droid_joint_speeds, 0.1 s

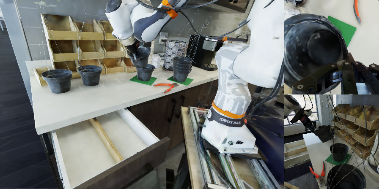R joints 18 -4 -32 -135 -56 117 9, 419 -279 205, -20 -69 -69, -24 72 -65, 2. Camera 282 511 396, 11 -88 -47, -98 -17 9

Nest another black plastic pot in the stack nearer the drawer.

[-0.08, 0.10, 0.02, 0.06, 0.03, 0.01, 0.02, 0.99]
